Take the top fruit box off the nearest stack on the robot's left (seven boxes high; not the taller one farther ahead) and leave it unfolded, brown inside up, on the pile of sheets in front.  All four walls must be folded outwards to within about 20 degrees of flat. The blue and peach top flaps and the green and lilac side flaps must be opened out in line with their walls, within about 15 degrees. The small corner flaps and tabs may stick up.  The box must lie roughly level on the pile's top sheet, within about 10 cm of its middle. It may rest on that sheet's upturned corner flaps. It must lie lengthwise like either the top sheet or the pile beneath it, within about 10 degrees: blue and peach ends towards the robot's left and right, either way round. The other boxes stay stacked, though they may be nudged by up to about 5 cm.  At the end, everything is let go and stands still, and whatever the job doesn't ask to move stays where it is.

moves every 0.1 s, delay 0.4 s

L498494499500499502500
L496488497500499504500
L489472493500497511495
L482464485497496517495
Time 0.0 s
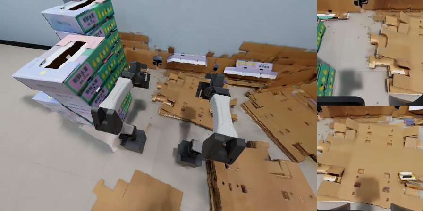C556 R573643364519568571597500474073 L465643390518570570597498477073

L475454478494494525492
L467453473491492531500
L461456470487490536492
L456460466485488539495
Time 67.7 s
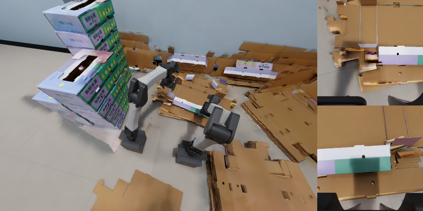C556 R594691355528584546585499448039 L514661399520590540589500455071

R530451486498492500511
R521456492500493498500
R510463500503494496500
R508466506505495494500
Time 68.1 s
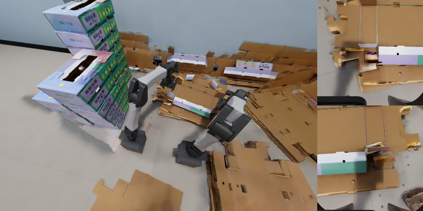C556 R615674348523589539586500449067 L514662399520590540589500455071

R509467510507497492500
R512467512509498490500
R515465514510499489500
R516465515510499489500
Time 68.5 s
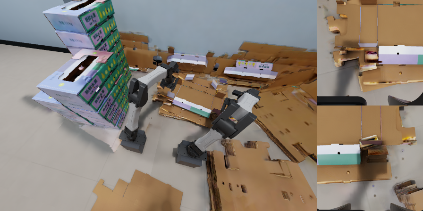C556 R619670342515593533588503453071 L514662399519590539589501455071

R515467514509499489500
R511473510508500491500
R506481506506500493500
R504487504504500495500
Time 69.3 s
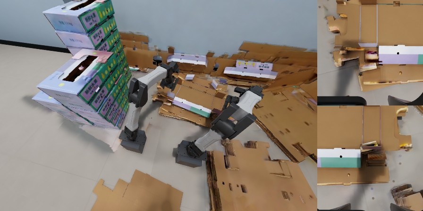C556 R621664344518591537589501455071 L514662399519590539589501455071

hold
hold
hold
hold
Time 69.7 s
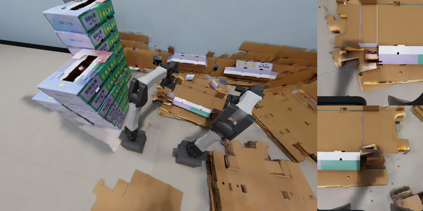C556 R622662345520590540589500455071 L514662399519590539589501455071

R500502500
R498505505 L504503499501501498500
R497507510499500502500 L508507497502503497500
R493516525499499504487 L519518493506507494486
R491524538498499506487 L533521493512511489486
R485537554497498509476 L549525492517516483476
R482545560495499511491 L561526496521519478490
R482546562495500512475 L568527500523521474475
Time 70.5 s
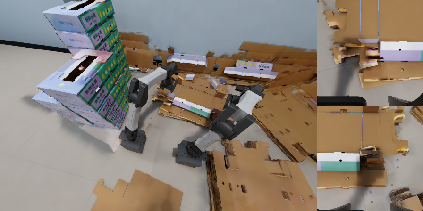C556 R622662345521589540589499455071 L513665397517591537589501455071

R483544563496501512492 L572526503524521473491
R482542562496502511475 L575523504524521472475
R479543560496502512492 L577521504524521471492
R475544553495501513480 L575525505521520473483
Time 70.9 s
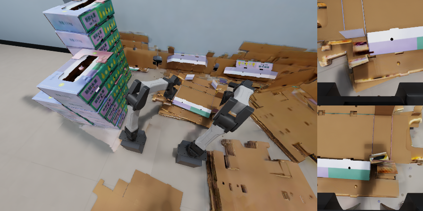C556 R618670363513591540591505460035 L519683386526589537581501441033

R470546546493501514500 L569532502518518477500
R466547532491501513500 L563531504514514481500
R464547522491501512500 L560525506513512483500
R462546514490501511500 L558521507511510484500
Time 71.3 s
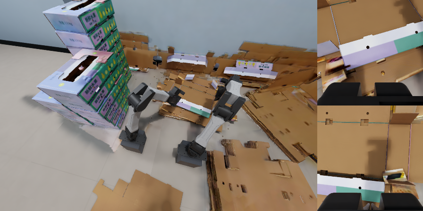C556 R617678383507591541592510461003 L532695382547578542569498427001

R463545514491501510500 L559518510511509485500
R466544513491501509500 L560514511510508485500
R468544511491501508500 L557514510510508486500
R473542504491502508500 L547513508508507487500
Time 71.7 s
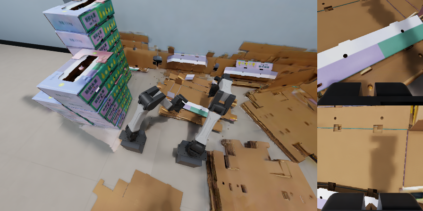C556 R611688400500591542591517463000 L545711379562567541557498418000

R478540498491502507500 L538514507506505489500
R483538492491502506500 L529512507504504491500
R488537491492502505500 L525509507504503493500
R489541491493501504500 L521504505503503493500
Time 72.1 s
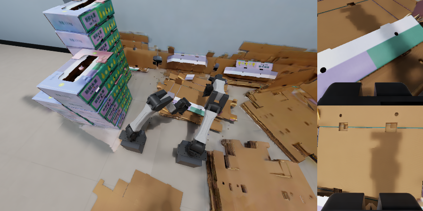C556 R603698409495591541591521464000 L559722381569559541550500414000

R489547491493501504500 L519502504503503494500
R488557489492501504500 L516503502502503494500
R487563487491501505500 L514502501502503495500
R487562486491501505500 L513502500502502495500
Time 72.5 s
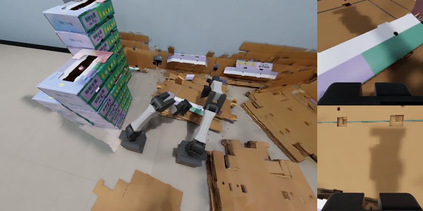C556 R600703410493592538590523463000 L564728382572556541549501413000

R487558487492501505500 L512502500501502496500
R488547488493501504500 L512502500501502496500
R488539489494501503500 L512503500501502496500
R489532490494500503500 L510502499501502496500
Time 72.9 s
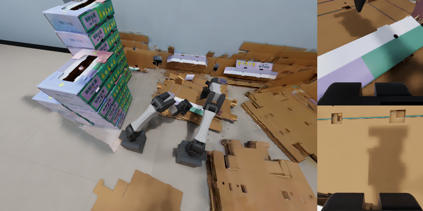C556 R600711410492592538590523462000 L565728383573555541548501412000

R489530489494500503500 L506502498
R488528489493500503500 L503502498
R488527489493500503500 L502502498
R488527488493500504500 L501502498
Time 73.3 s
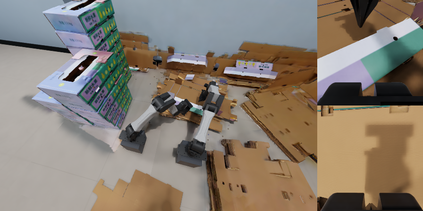C556 R600718409492593536589523462000 L567728383574553541548501412000

R489526489494500503500 L499502498
R489522490494500503500 L499502498
R491514493496501502500 L499502498
R495506495 L499502499
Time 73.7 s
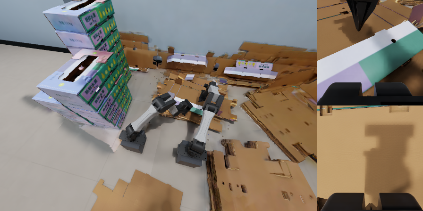C556 R600719409491593536589523462000 L568728383576551541547500412000

R498502496 L499502499
R501500498 L499502499
R502498500 L499502498
R503497501 L499502499
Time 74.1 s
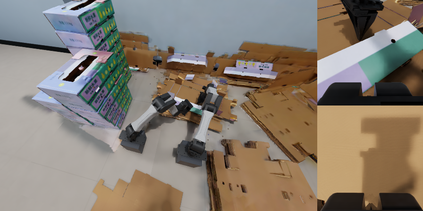C556 R597725407489594532589523461000 L568728383576551540547500412000

R503496502 L499502499
R503496502 L499502499
R503496502 L499502499
R503497501 L499502499
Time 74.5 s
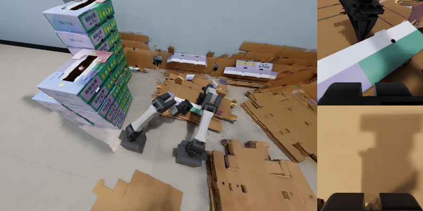C556 R596726406488595530588524460000 L568728383576551540547500412000

R502497501 L499502499
R502497501 L499502499
R501497501 L499502499
R501497501 L499502499
R500497499499499500500 L499502499
R499497498 L499502499
R497497494496500502500 L499503499
R495497489493500503500 L499503499
R493497484490500505500 L499504499
R490499480487500506500 L499504499
R488503475486500507500 L499504499
R485508470484500508500 L499503499
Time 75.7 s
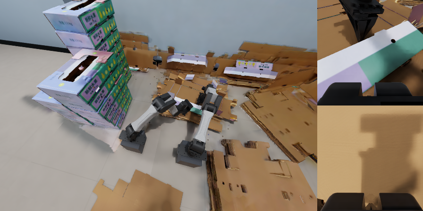C556 R596726406488595530588524460000 L568728383576551540547500412000

R484508468484500508500 L499503499
R486505473486500508500 L499503499
R488500476489500506500 L499503499
R489497479491500505500 L499503499
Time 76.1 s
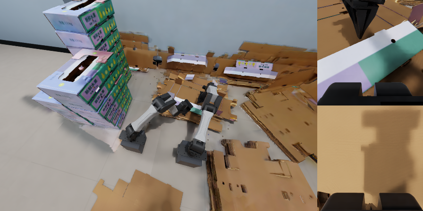C556 R596721404486596526588524459000 L568728383576551540547500412000

R487494478492500505500 L499503499
R486490474492500505500 L499502499
R485484472493500504500 L499502499
R484479472495500504500 L498502499
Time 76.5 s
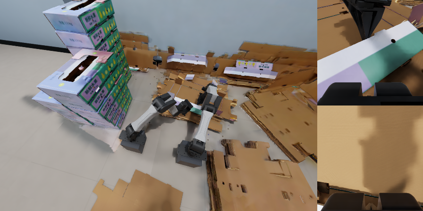C556 R593721399483597518587524457000 L568728383576551540547500412000

R482481467494500504500 L498502499
R479485462492500505500 L498502499
R478492459491500506500 L498502499
R477498457489500506500 L498502499
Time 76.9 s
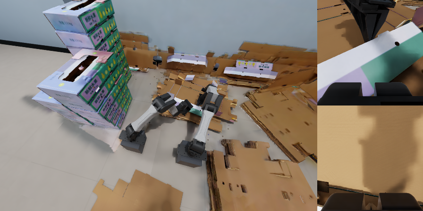C556 R592720396482597517587524456000 L569728383576550540547500412000

R478503460488500507500 L498502499
R479506463488500507500 L498502499
R480508465487499507500 L499502499
R480508465486499508500 L499501499
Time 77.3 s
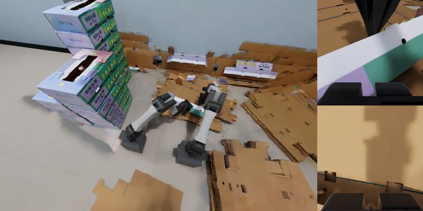C556 R590714393484596522587524457000 L569728383576550540547500412000

R480509465485499508500 L498501499
R480509465485499508500 L498502499
R480509465485499508500 L499501499
R480509465485499508500 L499501499
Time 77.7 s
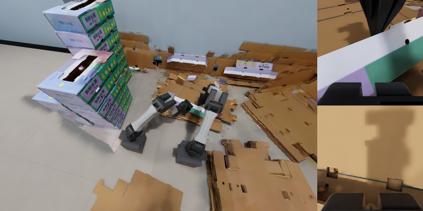C556 R590713391486596524587524458000 L569728383576550540547500412000

R480509465485499508500 L498501499
R480509465485499508500 L499501499
R480509465485499508500 L499501499
R480509465485499508500 L499501499
R480509465485499508500 L498502499
R480509466485499508500 L499501499
R480509465485499508500
R500500500500500500500 L500500500
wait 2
R498500497
R498501499
R499501500498500501500
R498503503496499502500
R497505507495499503500
R493511509493499504500
R488516509492499505500
R484515503491499505500
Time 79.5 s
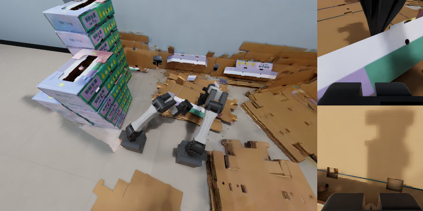C556 R590713391486596525587524458000 L569728383576550540547500412000

R482512498491500505500
R485503493493500504500
R489497493496501503500
R491493492497501503500
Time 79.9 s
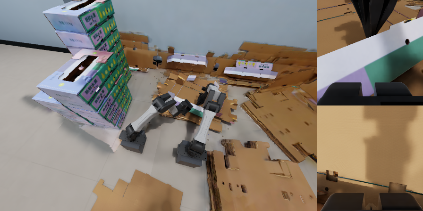C556 R589715394484597520587524457000 L569728383576550540547500412000

R490489489496500503500
R489484487497500503500
R489478488
R489474489
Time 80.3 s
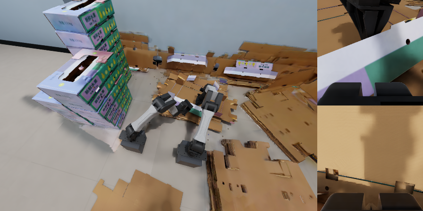C556 R586717393481597514587524456000 L569728383576550540547500412000

R490471493503500500500
R492473497504499499500
R493476500505500499500
R495480504506500499500
